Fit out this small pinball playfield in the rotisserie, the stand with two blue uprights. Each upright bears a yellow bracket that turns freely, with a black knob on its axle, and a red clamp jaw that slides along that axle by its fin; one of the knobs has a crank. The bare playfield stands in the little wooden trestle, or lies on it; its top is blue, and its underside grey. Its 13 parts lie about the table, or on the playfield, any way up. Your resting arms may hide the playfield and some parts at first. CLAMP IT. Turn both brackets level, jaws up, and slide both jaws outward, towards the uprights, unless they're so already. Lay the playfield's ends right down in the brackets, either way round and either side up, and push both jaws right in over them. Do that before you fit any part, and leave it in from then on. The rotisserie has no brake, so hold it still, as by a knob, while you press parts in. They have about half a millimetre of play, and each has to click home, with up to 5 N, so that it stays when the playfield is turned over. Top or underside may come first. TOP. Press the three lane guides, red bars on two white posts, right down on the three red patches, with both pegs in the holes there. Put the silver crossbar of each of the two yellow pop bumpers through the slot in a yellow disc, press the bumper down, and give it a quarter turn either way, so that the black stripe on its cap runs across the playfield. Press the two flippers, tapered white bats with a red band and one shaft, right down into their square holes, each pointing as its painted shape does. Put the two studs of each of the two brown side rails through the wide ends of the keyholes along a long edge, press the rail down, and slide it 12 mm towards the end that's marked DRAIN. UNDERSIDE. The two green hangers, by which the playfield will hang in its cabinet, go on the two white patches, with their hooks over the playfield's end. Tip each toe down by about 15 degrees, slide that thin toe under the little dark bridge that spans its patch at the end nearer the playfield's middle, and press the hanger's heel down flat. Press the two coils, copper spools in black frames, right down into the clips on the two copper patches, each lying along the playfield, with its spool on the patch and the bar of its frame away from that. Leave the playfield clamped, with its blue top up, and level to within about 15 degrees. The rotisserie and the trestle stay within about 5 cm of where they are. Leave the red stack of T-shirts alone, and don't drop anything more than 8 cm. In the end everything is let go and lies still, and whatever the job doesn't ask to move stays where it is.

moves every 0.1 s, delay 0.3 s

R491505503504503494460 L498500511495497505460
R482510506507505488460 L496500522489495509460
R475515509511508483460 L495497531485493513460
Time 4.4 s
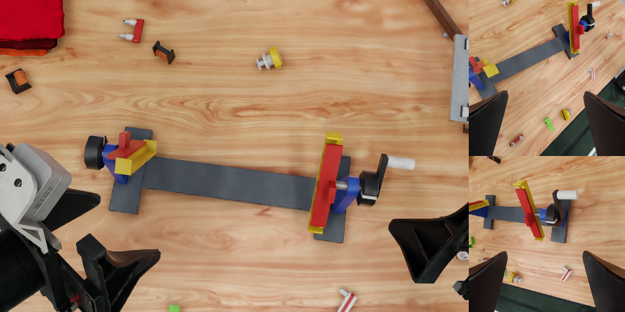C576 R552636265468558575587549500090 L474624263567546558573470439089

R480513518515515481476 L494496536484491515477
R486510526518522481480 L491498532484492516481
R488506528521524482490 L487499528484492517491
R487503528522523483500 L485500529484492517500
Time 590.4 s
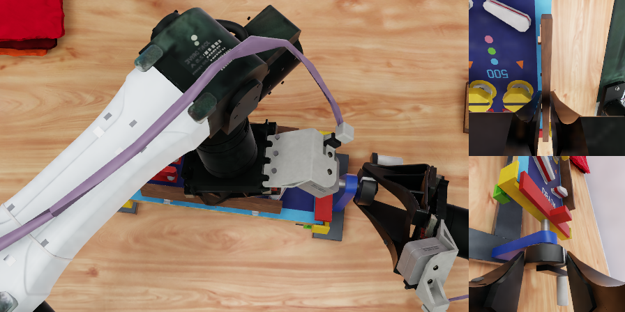C576 R539662278407519531509428569047 L494651272520593468488470405009

L503508503
L503508503
L502508502
L502508502
L502508502
L502508502
L502508502
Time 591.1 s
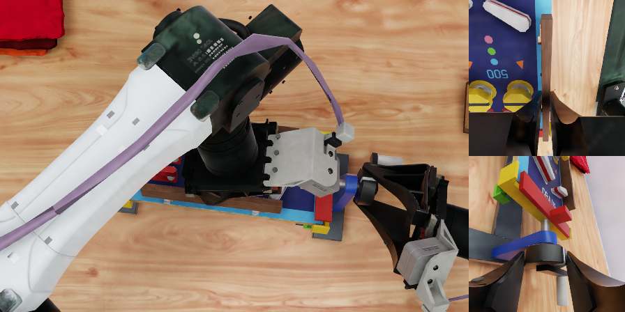C576 R539662278407519531509428569047 L494651272519593468488470405008

L502508502
L502508502
L502508502
L502508502
L502508502
L502503503
L502499504
L502495505501500499493
L501491504502500498493
L502487505503499497493
L503483506505499496493
L503483505505499496493
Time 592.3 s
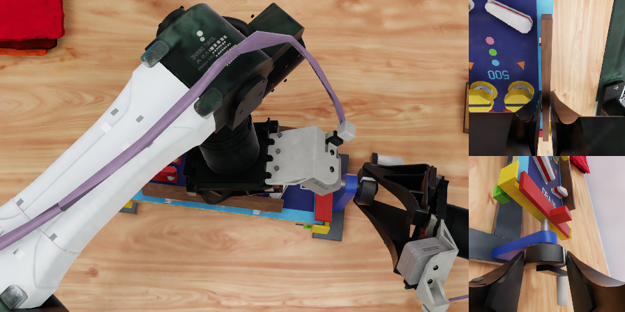C576 R539662278407519531509428569047 L495651272519593468488469406009

L503484505504499496492
L502485504504500497492
L502485504504500497492
L502485504504500497492
L502485504504499497492
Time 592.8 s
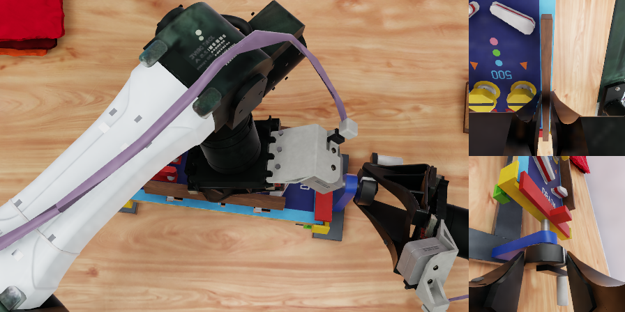C576 R539662278407519531509428569047 L495651273520593469488470405009

L501488502503500497492
L500491500501500499492
L498494498
L498496497500501500492
L498497497
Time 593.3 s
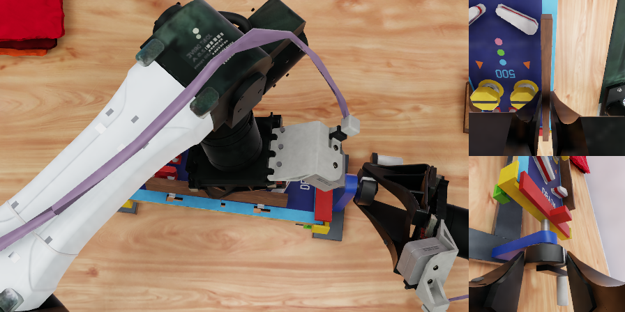C576 R539662278407519531509428569047 L496650274521593470487472405009

L498499496
L498500495
L497501495
L497501495
L497498496
L498496497
L497495496
L497495496
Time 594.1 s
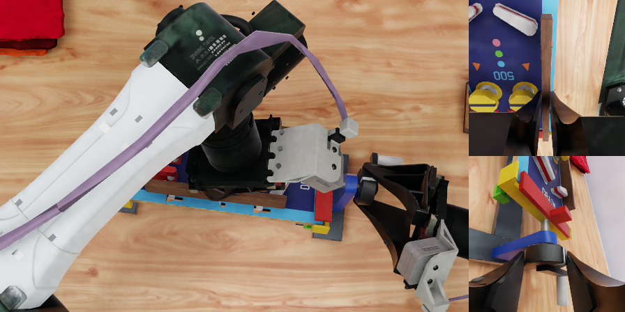C576 R539662278407519531509428569047 L496651274521593469488471405009

L497495496
L498496498
L499498499
hold
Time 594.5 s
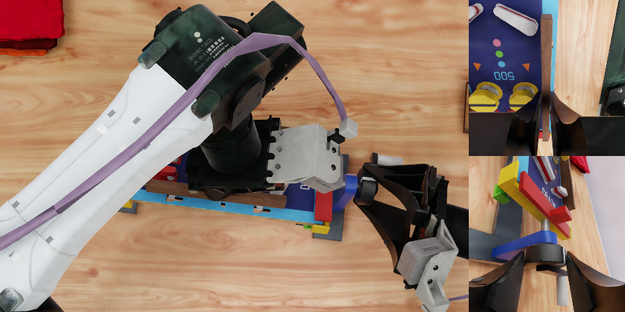C576 R539662278407519531509428569047 L495651273521593470487472405009

hold
hold
L499503500
L499504500499500501492
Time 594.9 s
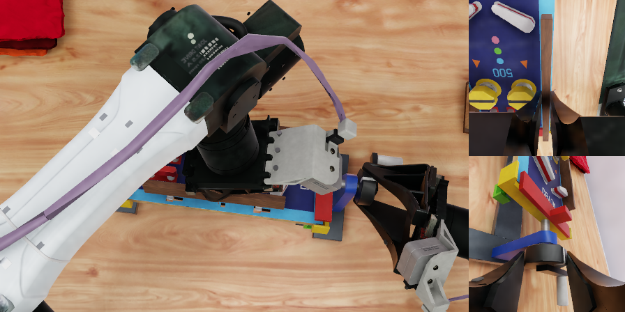C576 R539662278407519531509428569047 L495650273521593470487472405009

L500506500498500502492
L501505501
L502508501498500502492
L501511501497500502492
L501510501497500502492
L501510502497500502492
L502510501497500502492
L502510501497501502492
L502510500497501502492
L502510501497501502492
L502509501498500502492
L501506500
